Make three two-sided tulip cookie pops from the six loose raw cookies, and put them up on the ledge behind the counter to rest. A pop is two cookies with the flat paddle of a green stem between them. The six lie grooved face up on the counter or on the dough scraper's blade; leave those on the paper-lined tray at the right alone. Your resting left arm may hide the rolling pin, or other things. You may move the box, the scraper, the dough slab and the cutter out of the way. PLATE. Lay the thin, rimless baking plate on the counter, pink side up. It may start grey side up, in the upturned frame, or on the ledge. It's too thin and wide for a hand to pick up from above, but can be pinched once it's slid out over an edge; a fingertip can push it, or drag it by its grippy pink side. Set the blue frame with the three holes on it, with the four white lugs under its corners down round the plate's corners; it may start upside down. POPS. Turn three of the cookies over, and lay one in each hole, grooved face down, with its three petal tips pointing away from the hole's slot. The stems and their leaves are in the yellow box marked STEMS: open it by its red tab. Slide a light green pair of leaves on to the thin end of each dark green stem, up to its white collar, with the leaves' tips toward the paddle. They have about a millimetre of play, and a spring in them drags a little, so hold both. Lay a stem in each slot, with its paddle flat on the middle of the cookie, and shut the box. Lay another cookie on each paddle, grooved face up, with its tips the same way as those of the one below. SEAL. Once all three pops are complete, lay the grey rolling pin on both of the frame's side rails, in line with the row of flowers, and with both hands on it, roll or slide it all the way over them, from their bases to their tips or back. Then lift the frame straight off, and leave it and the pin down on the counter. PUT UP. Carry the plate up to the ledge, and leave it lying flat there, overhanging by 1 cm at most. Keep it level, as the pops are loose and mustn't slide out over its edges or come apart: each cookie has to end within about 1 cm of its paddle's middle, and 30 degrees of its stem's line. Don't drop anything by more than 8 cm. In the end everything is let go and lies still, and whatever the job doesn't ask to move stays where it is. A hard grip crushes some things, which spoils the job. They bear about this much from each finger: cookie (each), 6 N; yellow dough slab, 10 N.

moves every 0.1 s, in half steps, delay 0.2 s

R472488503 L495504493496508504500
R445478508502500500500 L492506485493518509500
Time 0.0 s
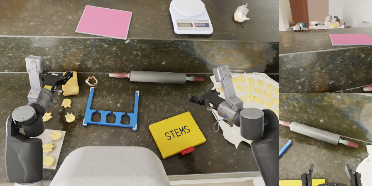C555 R576673375473559576594498535070e622664256 L443670393510525596599499490071e438697262

R425466510506498503500e499494550 L480504484491520511500
R449472509e513474530 L485502488493512507500
R455476507 L485502490495512508500
R445474508502500498500 L490506485493520509500
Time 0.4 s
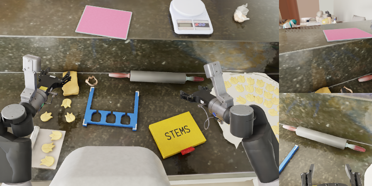C555 R566670376472558577594500534070e621665263 L442671391520531593598503479071e429695261

R425466510506498501500e494486560 L478508484491520513500
R447470508506498503500e508468537 L483504490493512509500
R455474507 L485504490493512507500
R445472510504502498500 L490506485491518507500
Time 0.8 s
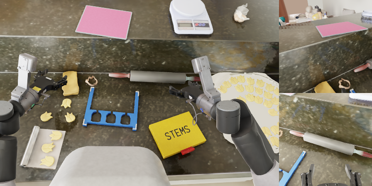C555 R555665377472557578594500534070e620663272 L440672388529537588594508466071e419691260

R425466510e474498572 L480506484491520511500
R445472504e493478546 L483504490495512508500e450466495
R453470507506498501500 L483504492495512508500
R443470510 L488510485491518511500
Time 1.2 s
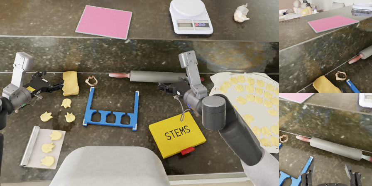C555 R545661379473556578594499533070e617662282 L439673385537543582589510455071e409685260

R423468510 L482510484491520513500
R447474506e485474547 L489504491493512507500
R449474507504498502500e489464543 L487506491493512507500
R449472511 L490508485491520509500
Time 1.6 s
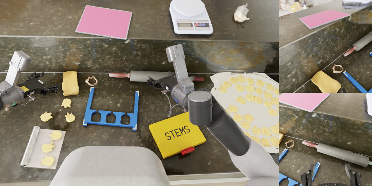C555 R534657380473555579594499533070e611662293 L436675382543549575582513444071e400677260

R428468510504500500500 L482508484491520511500
R447474506e475474542 L487504491493512507500
R447476504504498502500e482464538 L489504489493514507500
R447472510 L490506485491518509500
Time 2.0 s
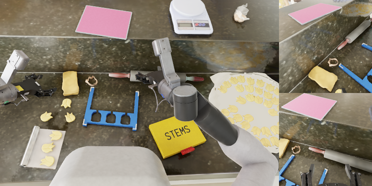C555 R524652382473553580595499532070e605658303 L434676379549556567574514434071e393670260

R428468510504500500500 L482508484491520511500
R447476504 L485504490495512508500
R449476505 L485504492495512508500
R443474510504500502500 L488508485491518509500
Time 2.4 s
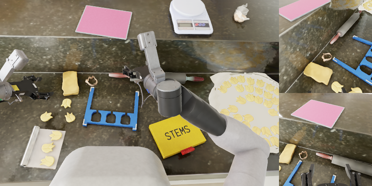C555 R513648383473551581595499532070e598652311 L433677376554562557564514425071e389663262

R432464511506500501500 L482508484491520511500e476446514
R453478505e481434526 L487502493495512508500e479452506
R456474513 L483504490493514509500
R446472520504502500500 L486508484491520511500
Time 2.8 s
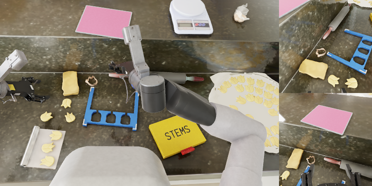C555 R502644384472550582595501532070e592642318 L431678373556568547554513417071e386657264

R436472517 L481504486491520511500
R441478528e453452521 L482504484489522511500e489454523
R445482544504500500500e456452517 L482506482489526513500e482416522
R463484540 L477504486491520511500
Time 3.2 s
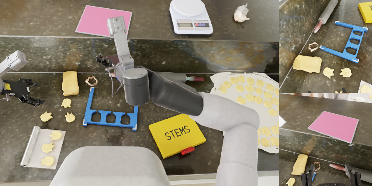C555 R491639388472549583595501531070e584634323 L428680370557574534540511409071e385650267

R475494546 L473502485493518513500
R477500562 L478504482491522513500
R483504561e475476505 L478502484491520513500
R489506561e479478504 L475502485491520513500e509404527
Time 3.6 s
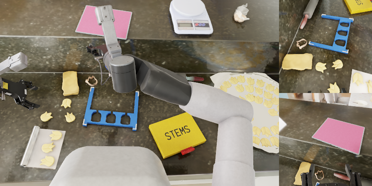C555 R484637397472547584595500532070e578628325 L426682366556580520524507403071e383635272

R497504570 L475502485491522513500
R498510574 L474502483490522515500
R499508546 L475498489495514513500
R499508546 L482496498499504508500
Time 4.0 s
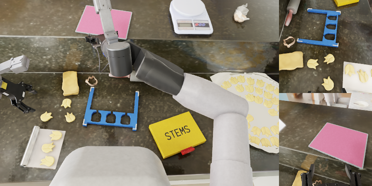C555 R481638410472547584595500532070e573625326 L424683362554584506509501400071e384620276

R495508562 L496498500
R500512570
R501508548 Le504488504
R500506538 Le506488505
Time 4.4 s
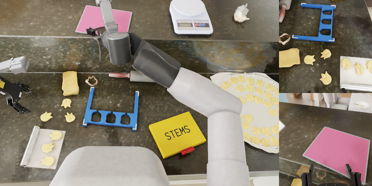C555 R481640422472547584595500532070e568625327 L421683361550587503505500400071e386613279

R496504538
R498504536
R499504528
R500502522
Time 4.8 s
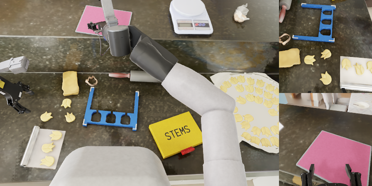C555 R480642430472547584595500531070e563624328 L421683361550587503506501400071e386612279

R500502518
R498500516
R499502514
R499502514
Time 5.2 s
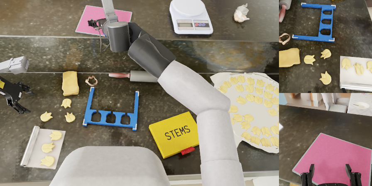C555 R480642435472547584595500531070e559623328 L421683361550587503506500400071e386611279

R500502514
R501500510
R500498504
hold
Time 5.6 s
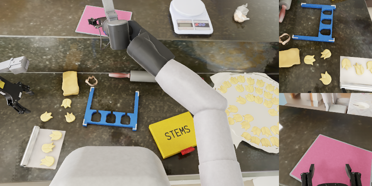C555 R480643437472547584595500531070e557622328 L421683361550587503506500400071e386611279

hold
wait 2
R502504504
R501510506
R501510506
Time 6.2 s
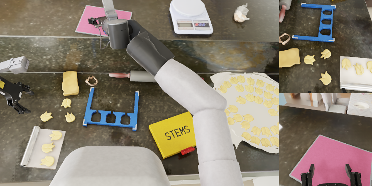C555 R480643438472547584595500531070e557622327 L421683361550587503506500400071e386611279

R501512506
R503512506
R504512504
R501512506
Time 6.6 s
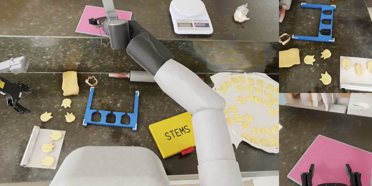C555 R480644439472547584595500531070e556623327 L421683361550587503506500400071e386611279

R501512508
R501510506
R502512504
R503514506
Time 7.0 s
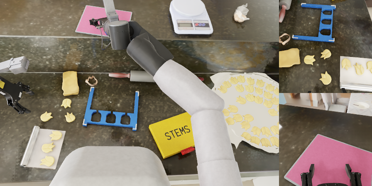C555 R481646440473547584595500531070e555623327 L421683361550587503506500400071e386611279

R504512504
R502512502
R500514500
R500514500
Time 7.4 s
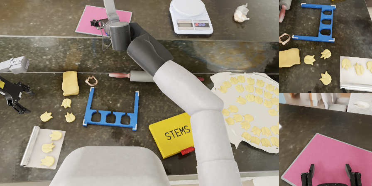C555 R481647441473547584595500531070e555624327 L421683361550587503506500400071e386611279

R498512500
R500510500
R500512500
R500510500
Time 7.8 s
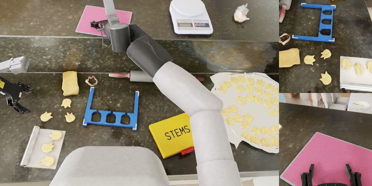C555 R481649441473547584595500531070e555625328 L421683361550587503506500400071e386611279

R500510500
R500510500
R500510500
R500510500
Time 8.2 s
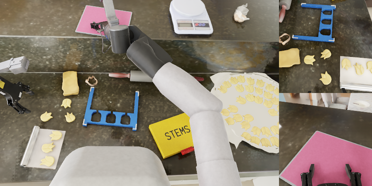C555 R481651441473547584595500531070e555625328 L421683361550587503506500400071e386611279

R500510500
R500510500
R500510500
R500512498
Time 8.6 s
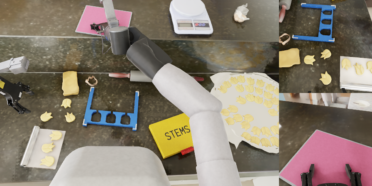C555 R481652441473547584595500531070e555626328 L421683361550587503506500400071e386611279

R500500500
hold
hold
hold
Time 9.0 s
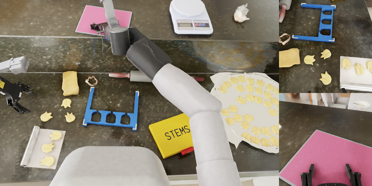C555 R481652441473547584595500531070e555626328 L421683361550587503506500400071e386611279

hold
R500506498
R501512494
R501518492502500500500
R501522492
R502522480
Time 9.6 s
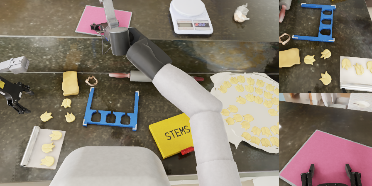C555 R481652441473546584595500531070e556626328 L421683361550587503506500400071e386611279

R501522468
R502520464
R499520468
R499520472
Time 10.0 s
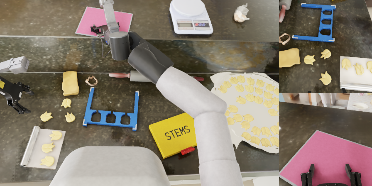C555 R482652438473545585595499530070e560628328 L421683361550587503506500400071e386611279

R498520482
R498520484
R498520482
R498520480
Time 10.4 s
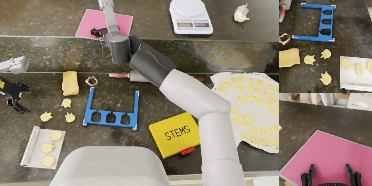C555 R482652434473545585595499531070e563629328 L421683361550587503506500400071e386611279

R498520480
R498520482
R500520486
R499520492
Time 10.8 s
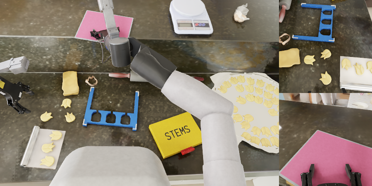C555 R482652431473545585595499530070e565629328 L421683361550587503506500400071e386611279

R499520494
R499520494
R499520494
R499520494
R499520494
R499520494
R498502496
R498482498
R498466500
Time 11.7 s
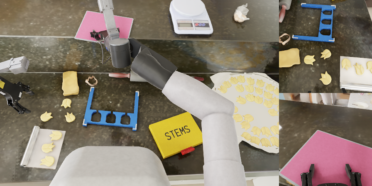C555 R482652431473545585595500531070e565629327 L421683361550587503506500400071e386611279

R500452502502498500500
R507460487513492495500
R517472474521486490500
R522488460524482486500
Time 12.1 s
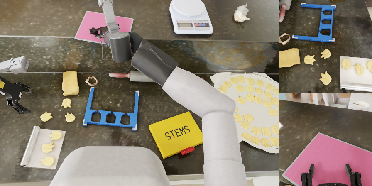C555 R482647430472546584595498533070e566626327 L421683361550587503506500400071e386611279

R525492456526480485500
R525496454526480483500
R527498457526480483500e569512477
R524496462526480485469e563512477
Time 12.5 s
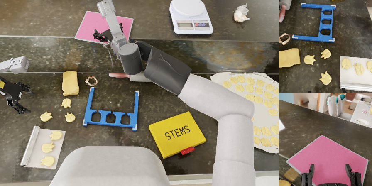C555 R485643422465533587589482543070e579626325 L421683361550587503506500400071e386611279

R524502466526480487469
R523506474526480485479
R524510480526480483495
R523506488526480483500
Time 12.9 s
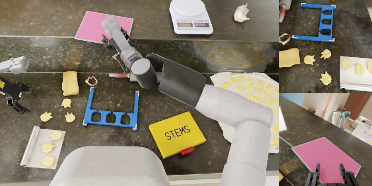C555 R489642415455521587579463550042e591627321 L421683361550587503506500400071e386611279

R523508492526480483500
R523508494526480485500
R523510494526480485500
R526510499526482485500
